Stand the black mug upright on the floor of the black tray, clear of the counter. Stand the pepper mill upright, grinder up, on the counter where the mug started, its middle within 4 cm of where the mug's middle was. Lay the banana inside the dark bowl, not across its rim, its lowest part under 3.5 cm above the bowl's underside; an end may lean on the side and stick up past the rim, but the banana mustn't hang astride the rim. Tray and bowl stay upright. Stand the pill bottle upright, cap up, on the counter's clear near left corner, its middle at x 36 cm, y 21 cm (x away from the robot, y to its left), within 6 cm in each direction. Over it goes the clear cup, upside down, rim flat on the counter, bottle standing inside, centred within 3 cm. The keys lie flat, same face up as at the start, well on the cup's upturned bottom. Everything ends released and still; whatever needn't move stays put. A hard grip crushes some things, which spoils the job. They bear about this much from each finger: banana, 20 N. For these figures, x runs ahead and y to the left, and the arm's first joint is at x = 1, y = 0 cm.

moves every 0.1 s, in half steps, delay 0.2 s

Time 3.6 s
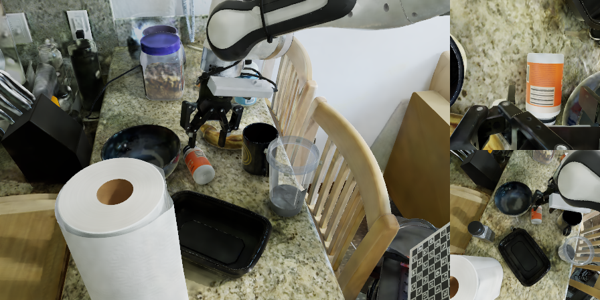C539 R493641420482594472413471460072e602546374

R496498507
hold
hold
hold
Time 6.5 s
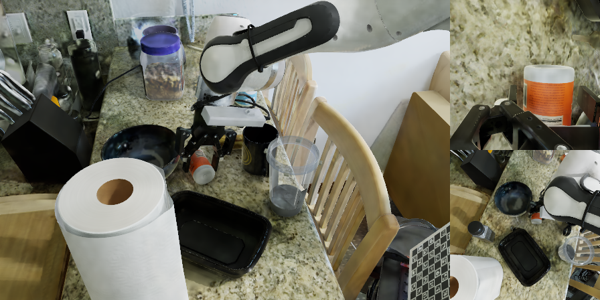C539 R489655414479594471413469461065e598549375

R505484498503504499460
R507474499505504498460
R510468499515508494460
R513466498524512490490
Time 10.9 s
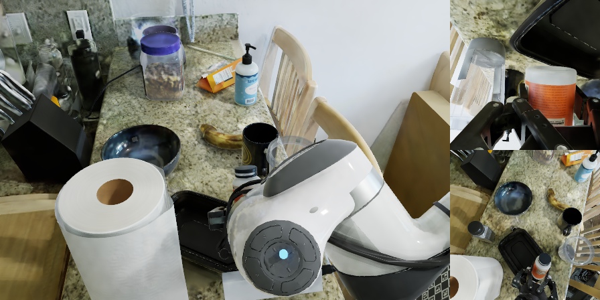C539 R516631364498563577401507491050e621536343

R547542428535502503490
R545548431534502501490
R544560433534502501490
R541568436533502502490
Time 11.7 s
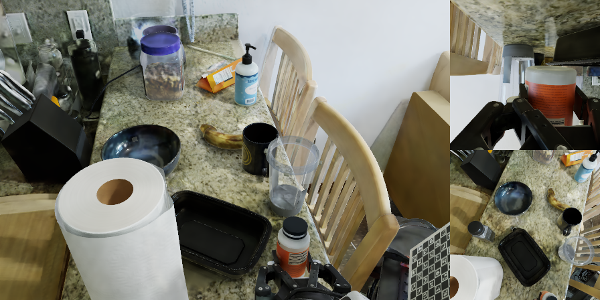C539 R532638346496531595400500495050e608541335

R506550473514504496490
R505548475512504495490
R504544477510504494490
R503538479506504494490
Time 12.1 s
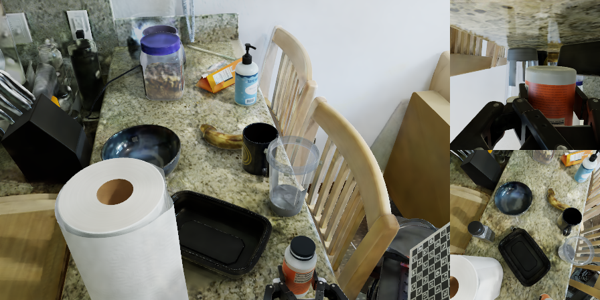C539 R534644343496522597400498496050e600545332

R503536483504504493490
R501534487502504492490
R499534490502504492490e476522477
R499534490502504492490e480522478
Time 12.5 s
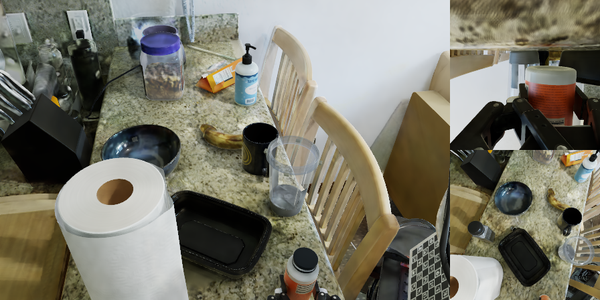C539 R535647341497518598400497497050e595549330

R500530491499502493490
R502528488498502492490
R503526490496502491490
R503524490495504493490
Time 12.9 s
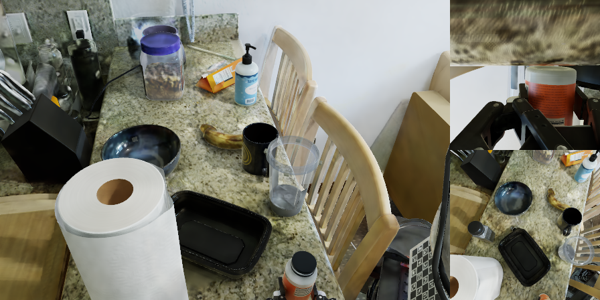C539 R535649341497515599400497497050e594550328

R502524492495504493490
R502524492496504491490
R504524493496504491490
R504520493495502493490
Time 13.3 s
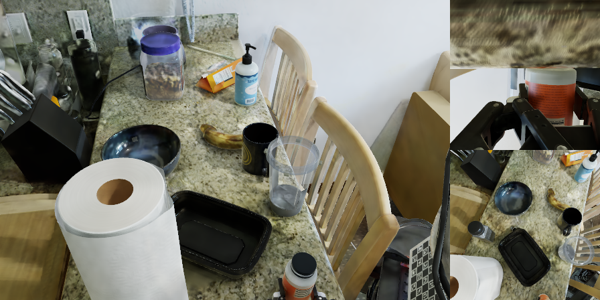C539 R535649341497515599400497497050e593551327

R503512495497502494490
R502504497
R502504497
R503504499
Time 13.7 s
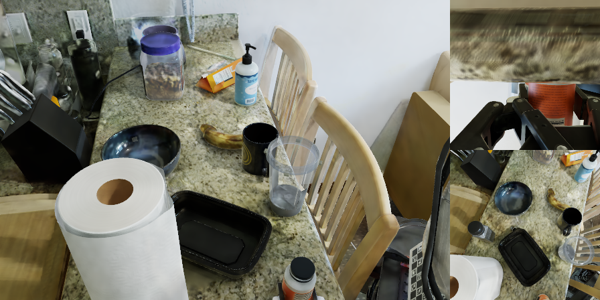C539 R535651340498516599400499498050e592552327

R503504499
hold
hold
hold
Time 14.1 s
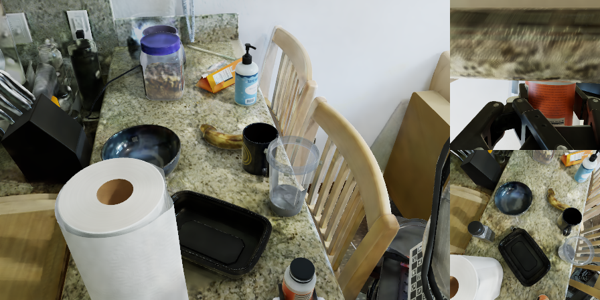C539 R535651340499517599400500499050e592552327

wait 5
R502500501498500499520
R502498501498500499520
R502496501500500500520
R501488503502500501513
R500470488
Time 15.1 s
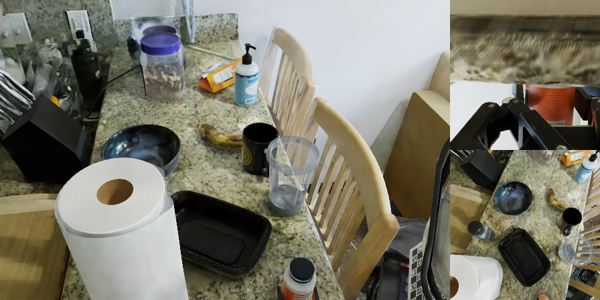C539 R535653339499518598400501499061e592552327

R500456472
R497434460e529486484
R498412455e538480485
R496380486506500501500
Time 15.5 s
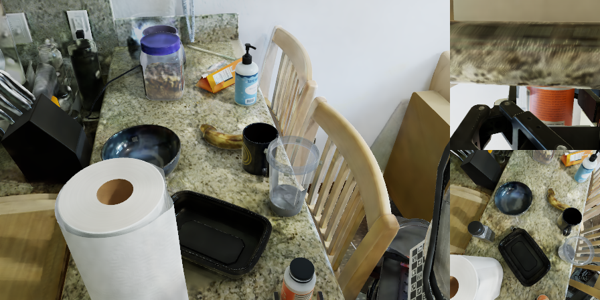C539 R536653337499519598400501499070e592552326

R496358519
R498346565501502503500
R501376567
R506376591496500503500
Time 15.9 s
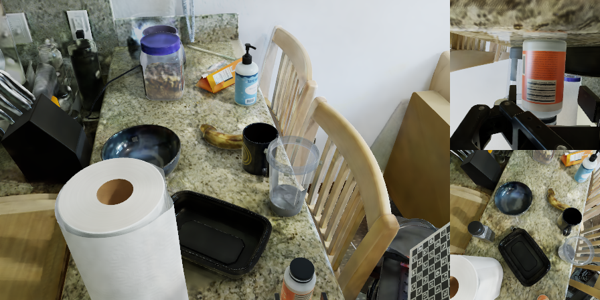C539 R534642333498519598400501498070e597549325

R509384611489500503500
R509382631480500503500
R510404609484498505500
R514416602481498505500
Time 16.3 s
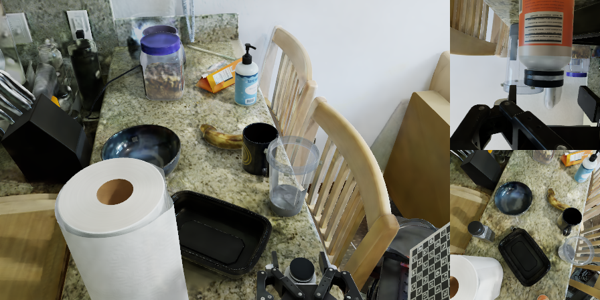C539 R533628343501524597400501501070e609541332

R519430593478498506500
R521438594475500504500
R523442602468504505500
R524446608462506506500
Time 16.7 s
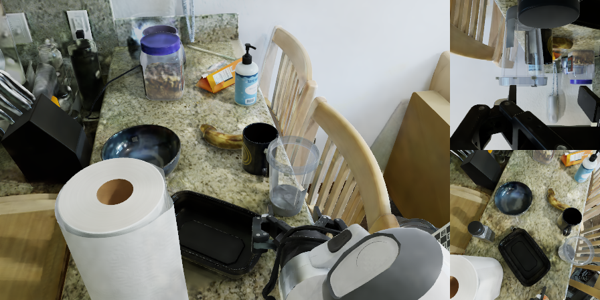C539 R532619356501537593400499501070e624536340

R526454588469504506500
R527460586467504506475
R528468585462506506475
R529474592456508505478
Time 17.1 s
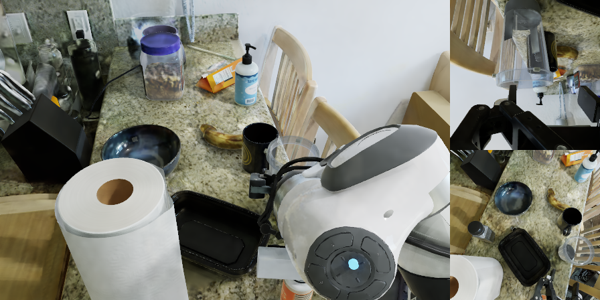C539 R532613369502555584400497505069e636534346

R528474598453508506488
R528478598450508507500
R528482594450508507500
R526486588450508507500
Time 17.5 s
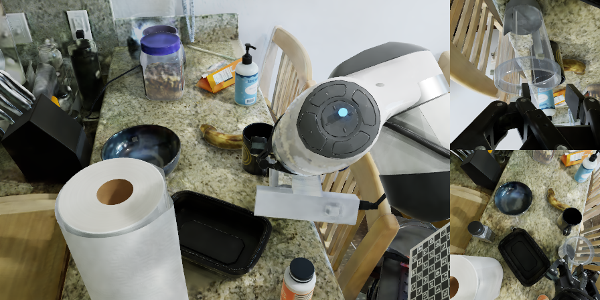C539 R532611381504574568401495510045e646534351

R523488586450508507500
R519492584450508507500
R518496586451508505500
R516500589451508505500e485498510
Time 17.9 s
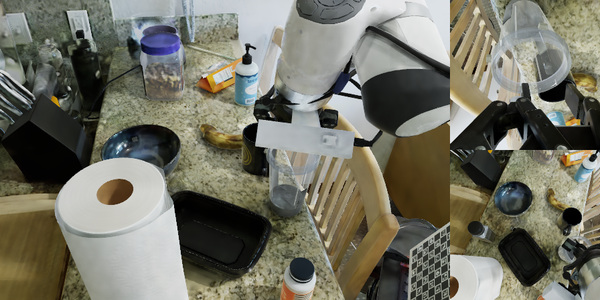C539 R534611394502590544402494517045e651535356

R513504592451508505500e469496510
R508512596452508503500
R504522599455506502500
R500520578469504499500
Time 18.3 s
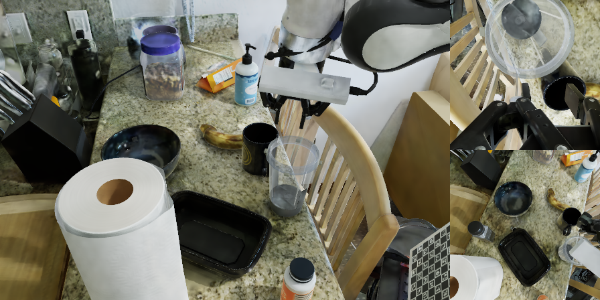C539 R536612406498599516403494523045e651536359

R498526570471502498500
R497530558474502497500
R497532554476502498500
R502530549479500497500
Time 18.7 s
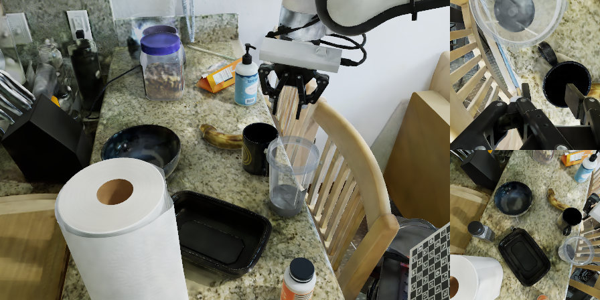C539 R536616418493600496404495527045e644535361

R503528536482500495500
R504524521485498494500
R508522511488498493500
R509520505488498493500
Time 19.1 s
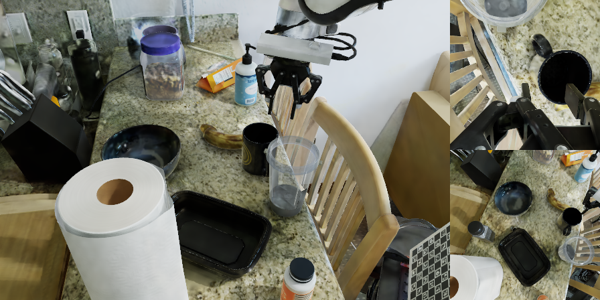C539 R535621425490598485405495529045e636535363

R511518504488498493500
R514516503488498493500
R514516503488498493500
R515512502489496491500
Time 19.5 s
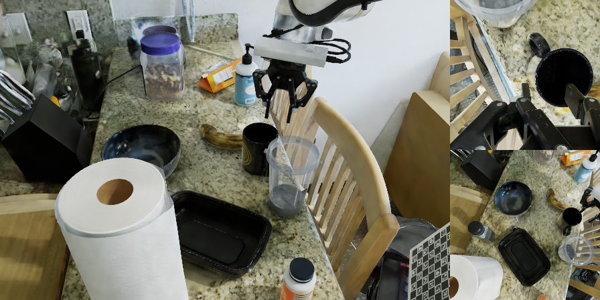C539 R533625426489597480405496530045e631535363

R517506498491496492500
R517500498493496492500
R518498496495496493500
R519496495495496493500
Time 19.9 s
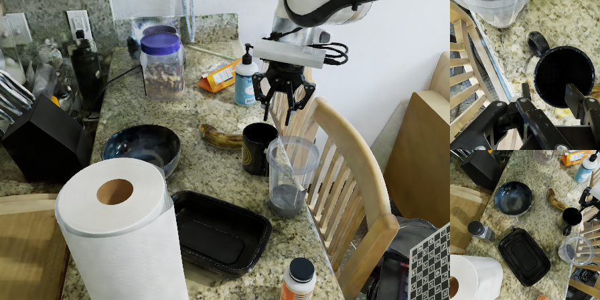C539 R533627427489597478405496530045e628536363

R520496493495496493500
R517496494495498493500
R512498495497498494500
R506500497
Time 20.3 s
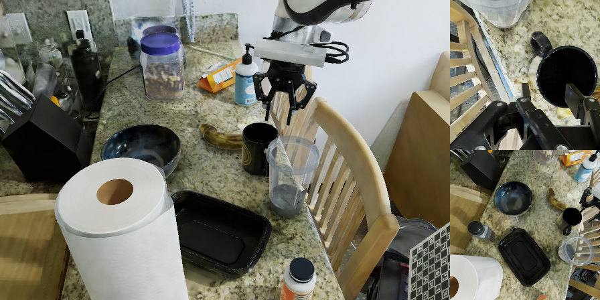C539 R534626427490597476405497530045e628536363

hold
hold
hold
hold
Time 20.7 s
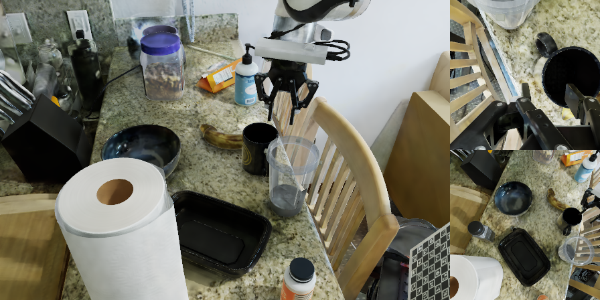C539 R535626426492596475404500529045e627536363

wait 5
R498524495
R495550488
R495548488
R492560486
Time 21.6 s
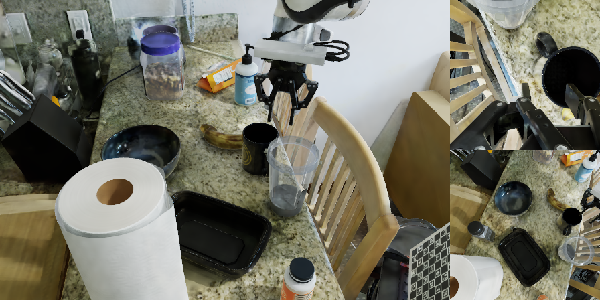C539 R535627426493597475404501529045e626536363

R490562485
R489554487
R489546487502502505500
R490538490501502507500
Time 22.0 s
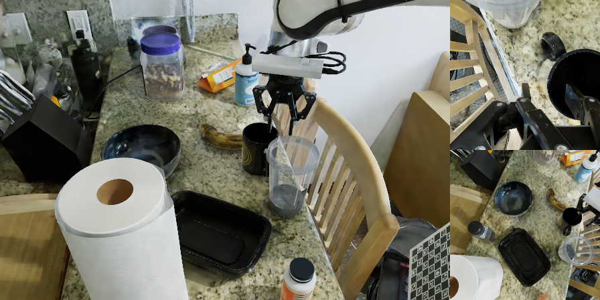C539 R535634424495597475404503528045e624536363

R490526490501502507500
R491518491499502506500
R491514492499502506500
R490512494499502506500
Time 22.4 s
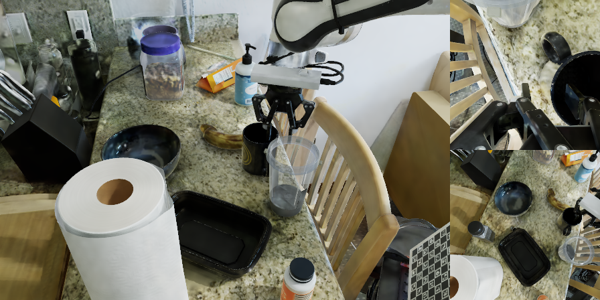C539 R535638424495597475404503529045e623536363

R491512495501502507500
R491512495501500507500
R494512494500500504460
R497508494501500503460
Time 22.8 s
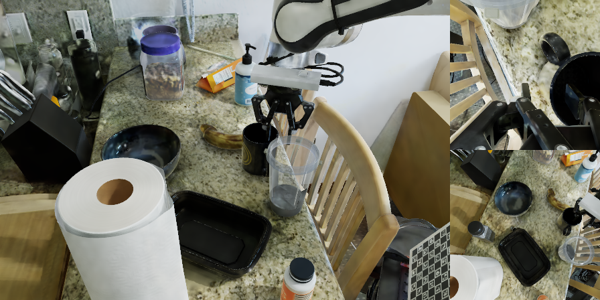C539 R535639424494597475404502529045e623536363

R497502496499500502460
R499498497499500502468
R499490497499500502477
R499482497500498500487
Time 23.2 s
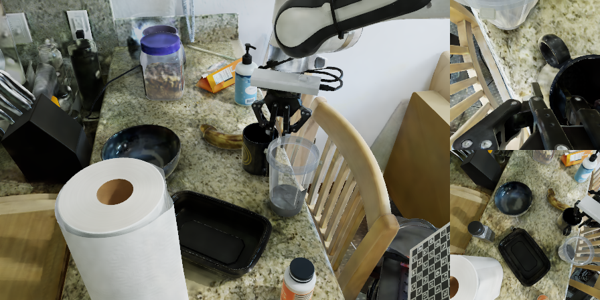C539 R534640423493597475404500529018e623536363

R493474492500496500493
R488466484500492500493
R489466487500494500493
R493466492
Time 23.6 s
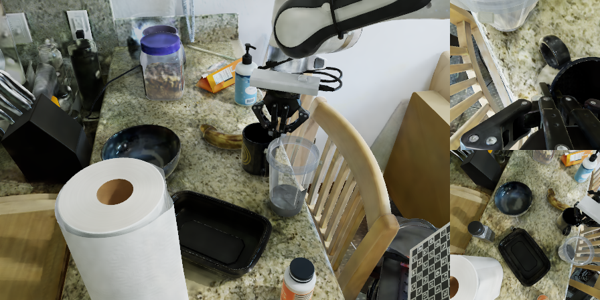C539 R533640422493597475404500528007e623536363

R499468497
R502468501
R503470502
R503470502
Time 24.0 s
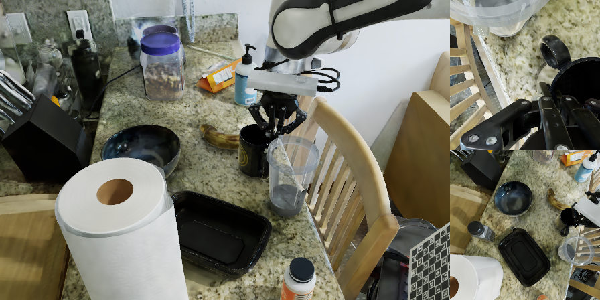C539 R532640421493597475404500527007e623536363

R504474500
R506482501
R505492503
R503498502
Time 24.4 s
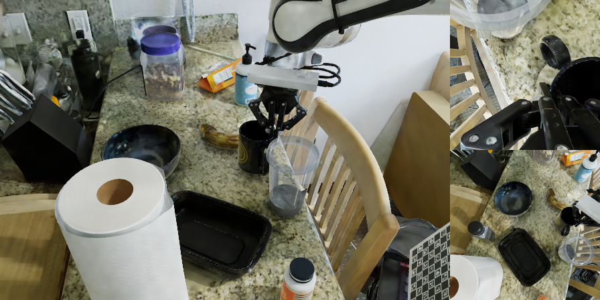C539 R531636420493596475403499526007e624536363

R503504502
R502504501
R499504502
hold
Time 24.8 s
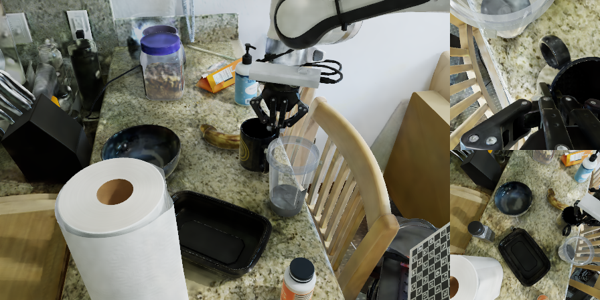C539 R532635421493597475403500525007e625536363

hold
hold
hold
hold
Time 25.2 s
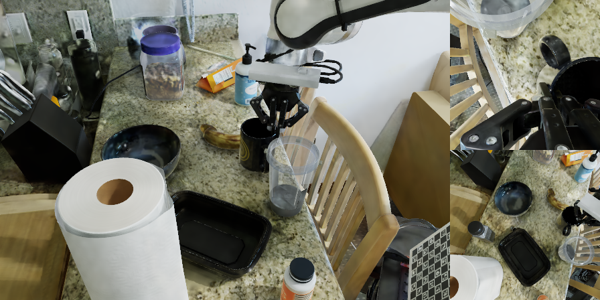C539 R532635421493597475403500526007e625536363

hold
R482488483500496500494
R465472464500492500494
R451460445500488500494
R440452435500484500494
R440450432500484500494
R442454428500482500494
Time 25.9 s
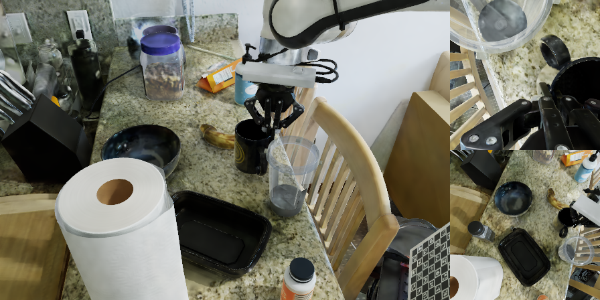C539 R528633416494597475402500522007e624536362

R444460428500482500494
R446464429500482500493
R448472425500480500494
R450478422500480500494
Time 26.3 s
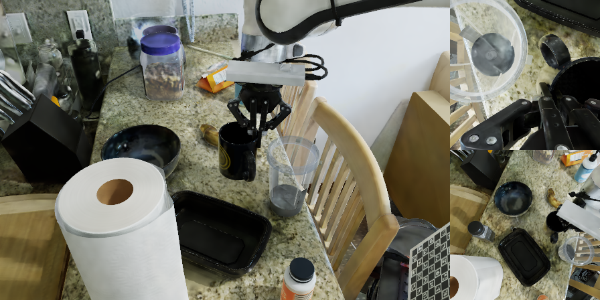C539 R520626404497597474401500513007e623536360

R452482418500480500494
R455490413499480502494
R459494410497480501494
R464498409497480501494
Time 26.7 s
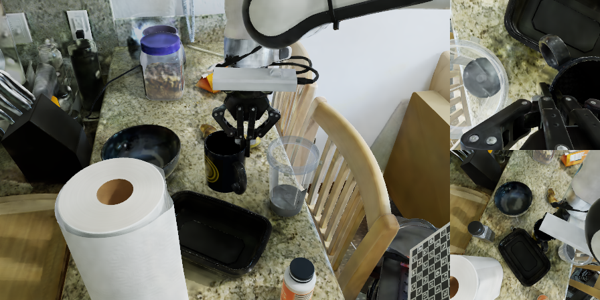C539 R513623392499597475400500502007e621536358

R467506408497480501494
R469514407497482501494
R475516426497486501494
R481534444497490501494
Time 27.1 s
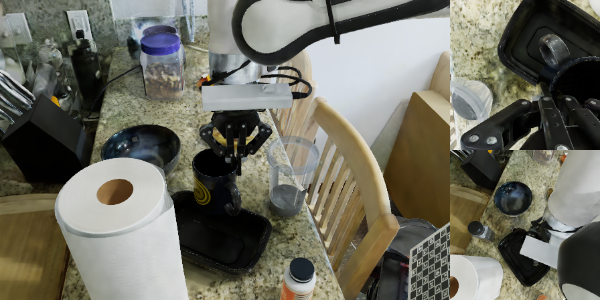C539 R509623378502597475400500491007e619536356

R485546462496492503494
R487542474496496503494
R488546484497498505494
R489544487496498507494
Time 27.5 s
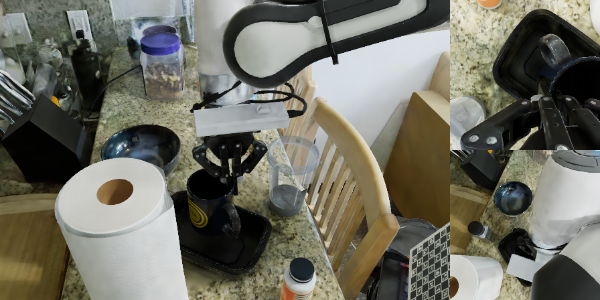C539 R508627370506597476401503486007e617537355

R490542490496498507494
R492538489494496506494
R491532488494496506494
R490528490495496509494
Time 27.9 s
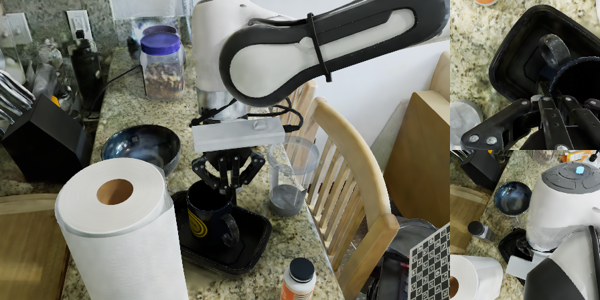C539 R507633370507597477401504486007e615537354

R490526490495496509494
R491524491495496509494
R492524489496496507494
R492522489496496507494
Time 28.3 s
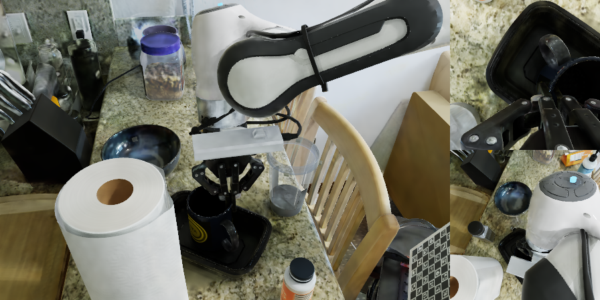C539 R507636370507597477401504486007e614538354

R491516491496496507494
R491512491493496508494
R491508491493496508494
R491506491495496509494
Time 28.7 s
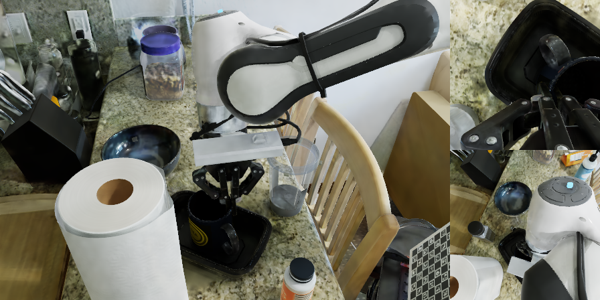C539 R507639370507597477401504486007e613538354

R492506493496496507494
R492506493496496507494
R495506493496496507494
R497504496
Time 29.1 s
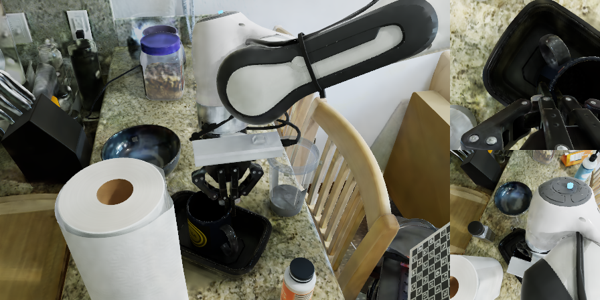C539 R507639369506597476401503485007e613538354

hold
hold
hold
hold
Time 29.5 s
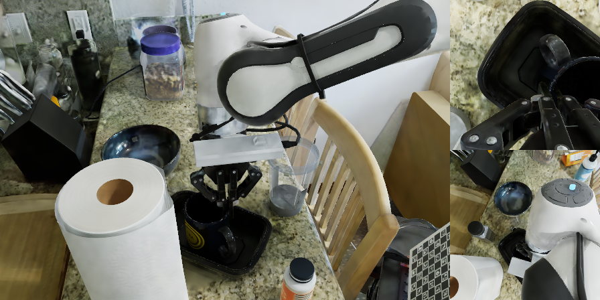C539 R506639369504597475401500484007e613538354

hold
hold
hold
hold
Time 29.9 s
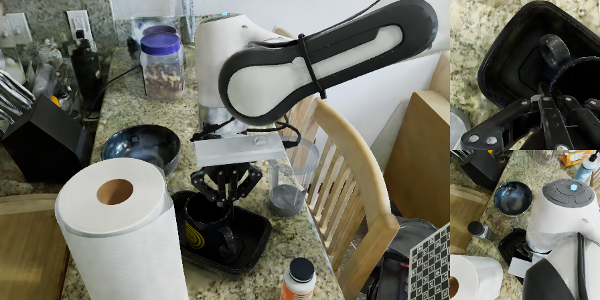C539 R506639369504597475401499484007e613538354

hold
hold
R503500499499500497533
R503498499499500497533
R503498499499500497531
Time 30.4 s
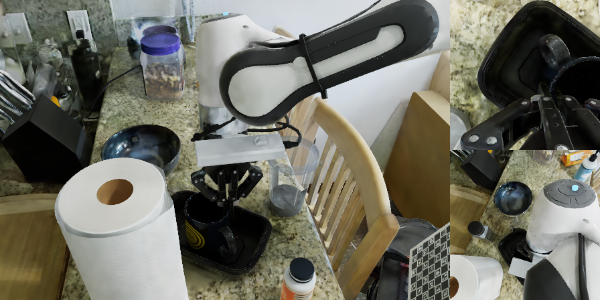C539 R506639369503597475401499484007e614538354

R503496499499500497521
R501478503499500497512
R500460509
R496442519495502497500
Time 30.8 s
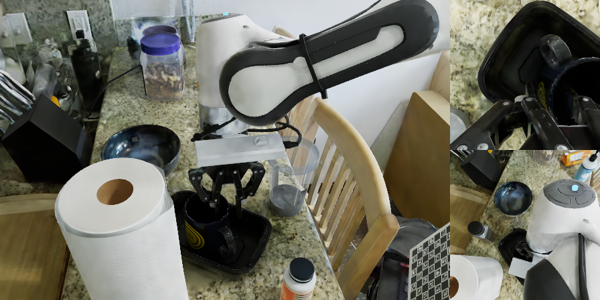C539 R506639369503597475401499484037e614537354

R495430529489504499500
R490436554477506496500
R486444575468508496500
R483466571472506496500
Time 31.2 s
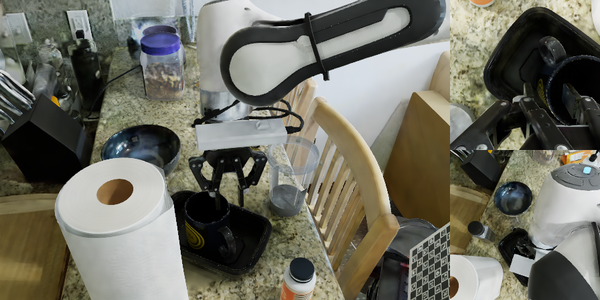C539 R507632370503596471401499485039e615537355

R481486583473506494500
R477502586472504493500
R477510579474502493500
R482520589472504493540
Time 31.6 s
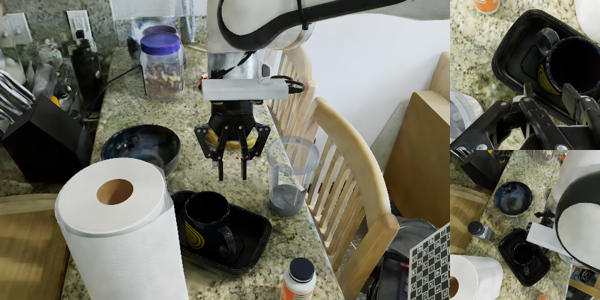C539 R508625379501589454401496490039e612539358

R489526593469504494540
R492528583471504495540
R507534582469504494538
R520542578466504495529
